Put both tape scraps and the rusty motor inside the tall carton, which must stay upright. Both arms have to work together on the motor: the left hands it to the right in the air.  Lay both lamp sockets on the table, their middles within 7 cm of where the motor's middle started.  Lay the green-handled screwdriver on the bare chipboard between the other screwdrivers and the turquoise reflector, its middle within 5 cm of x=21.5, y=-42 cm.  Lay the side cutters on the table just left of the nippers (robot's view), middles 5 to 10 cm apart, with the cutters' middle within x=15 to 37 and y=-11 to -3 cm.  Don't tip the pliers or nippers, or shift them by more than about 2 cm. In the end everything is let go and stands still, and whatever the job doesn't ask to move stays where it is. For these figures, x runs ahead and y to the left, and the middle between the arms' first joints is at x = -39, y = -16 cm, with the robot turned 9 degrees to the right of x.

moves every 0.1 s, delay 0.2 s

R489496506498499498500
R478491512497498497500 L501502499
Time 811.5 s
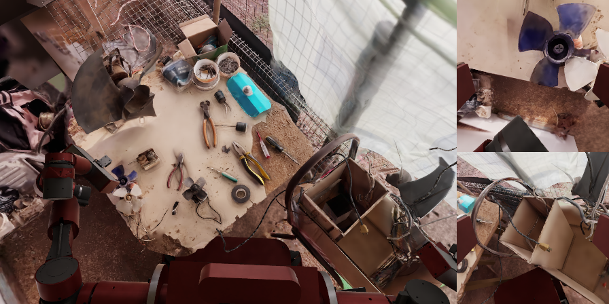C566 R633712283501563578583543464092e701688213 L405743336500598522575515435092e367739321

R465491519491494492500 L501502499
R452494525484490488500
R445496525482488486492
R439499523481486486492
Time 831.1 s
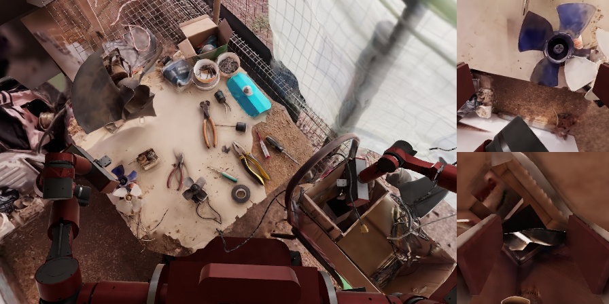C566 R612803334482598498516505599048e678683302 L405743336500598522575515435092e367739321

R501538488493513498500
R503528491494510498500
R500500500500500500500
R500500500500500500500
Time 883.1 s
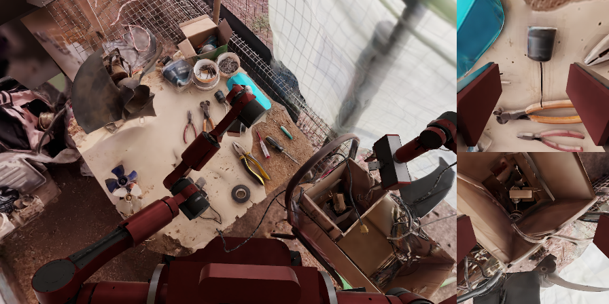C566 R627755340489599501498499600092e689672284 L516756393508596528485529405050e468725320

L501502500
hold
hold
L501512503500500499500
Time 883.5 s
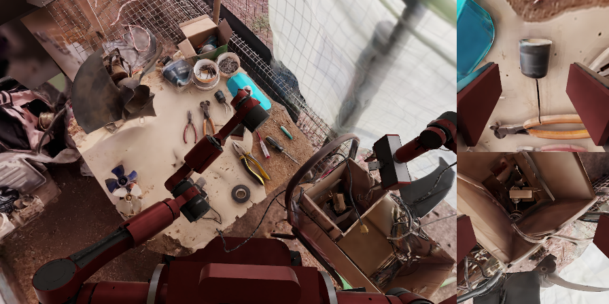C566 R627755340489599501498499600092e689672284 L517760392507596527484528405050e468727319

L502523505500501498500
L502528506
L502529507
L501521506
L500514504
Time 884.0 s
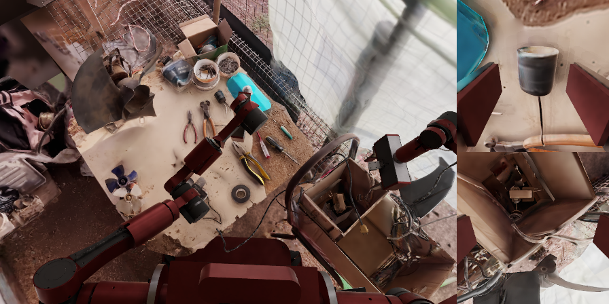C566 R627755340489599501498499600092e689672284 L519769395510596528483529406050e467730319

L500507502499500500460
L500501500499500500460
L500500500500500500464
L500500500500500500464
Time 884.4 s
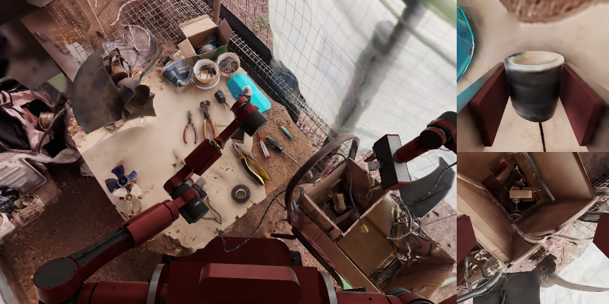C566 R627755340489599501498499600092e689672284 L519773396509596527483528406036e467730319

L500500500500500500464
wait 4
L494489495500498500490
L488478491499497499490
L474477486496485497490
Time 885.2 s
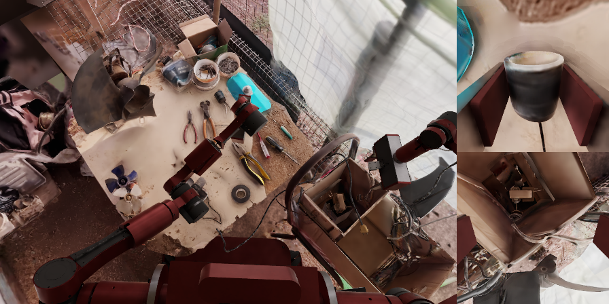C566 R627755340489599501498499600092e689672284 L518772395509596527484528405036e466731319

L460477483493473495490
L455483482492466494490
L453489481491461494490
L454491481491460495490
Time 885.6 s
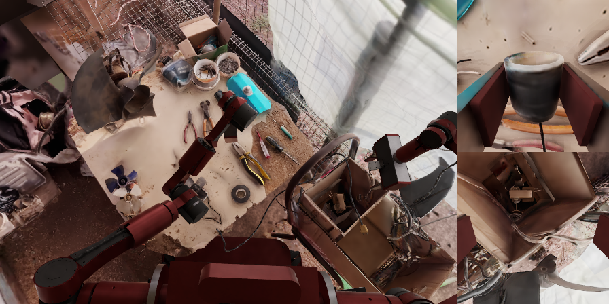C566 R627755340489599501498499600092e689672284 L502762389506598521520519404036e465733318

L454494482490460496490
L455495483491460498490
L456495482491460500490
L460498483492459501490
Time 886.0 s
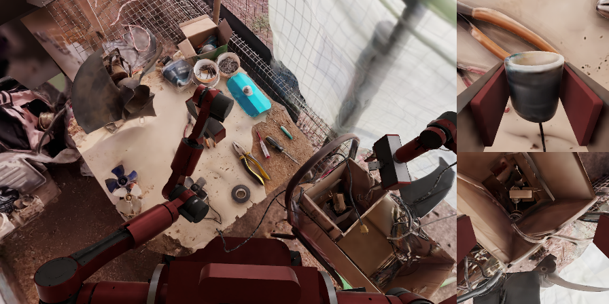C566 R627755340489599501498499600092e689672284 L481760382502600509575504434036e465735317

L463500484492459502490
L465501485493460503490
L468502487494460505490
L470504487494460507490
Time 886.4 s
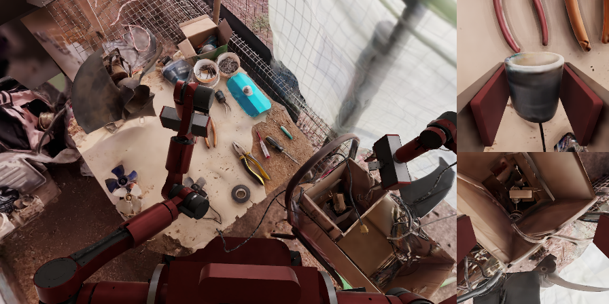C566 R627755340489599501498499600092e689672284 L465759375497600497599503490036e465735317

L469505487495459507490
L470507488496460508490e503497499
L471508488496460510490e502497499
L471510488497461511490
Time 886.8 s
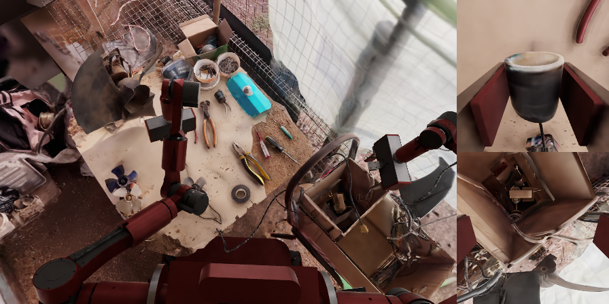C566 R627755340489599501498499600092e689672284 L450762370491599486585515551036e464734317

L471512489498463511490
L477517492499473509490
L482521494499483506490
L488519496499491503490
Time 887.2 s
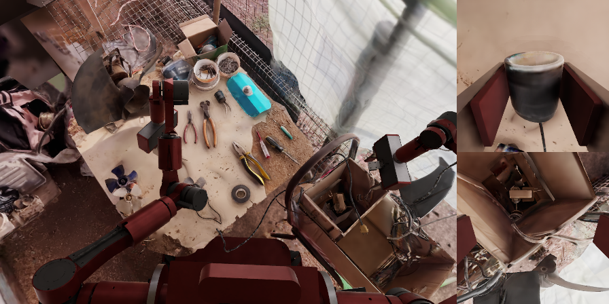C566 R627755340489599501498499600092e689672284 L439766366486597478544526586036e463735317

L493515499
L497508500500500500515
L499502500500500500515
L500500500500500500509
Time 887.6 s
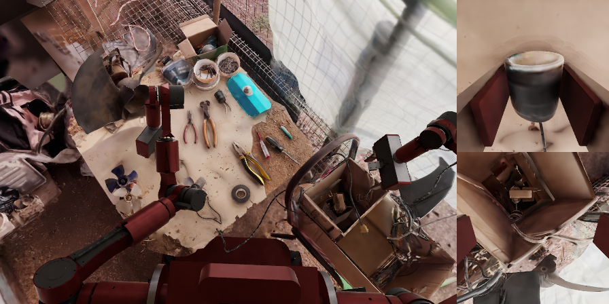C566 R627755340489599501498499600092e689672284 L436772365485596476536528589041e462738316

hold
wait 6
L504487503
L507475506
L520469519507506500500
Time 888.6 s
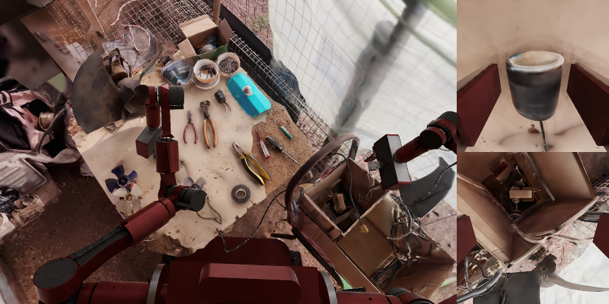C566 R627755340489599501498499600092e689672284 L436772365485596474536529589051e463737317

L531466531514511500500
L540472540518514500500
L545479547521516501500
L547484549521517501500
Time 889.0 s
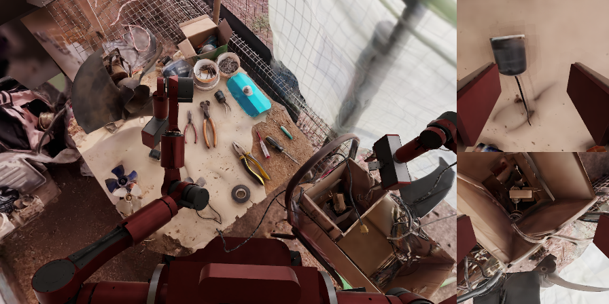C566 R627755340489599501498499600092e689672284 L448759377484598494547513587051e467730317

L546487550520517502500
L548491550521518502500
L549493550521518502500
L547496548521517504500
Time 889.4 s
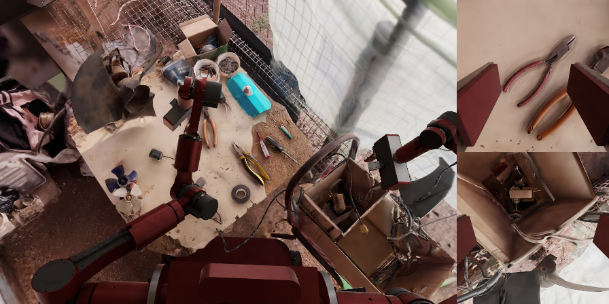C566 R627755340489599501498499600092e689672284 L471751402486593535571485569051e474729312

L545499547522517505500
L538507540517512504500e493517498
L530515533511508503500e489512505
L518517522505504503500
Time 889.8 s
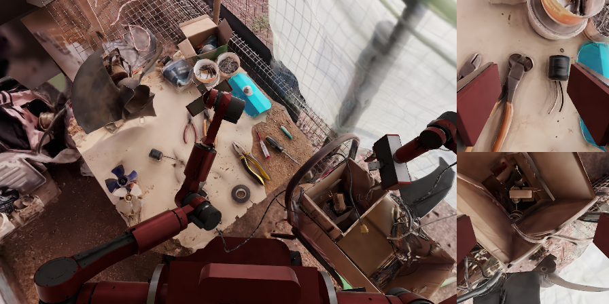C566 R627755340489599501498499600092e689672284 L490751418492579561584473547051e475732310

L509515513
L504508507
L501501502
hold
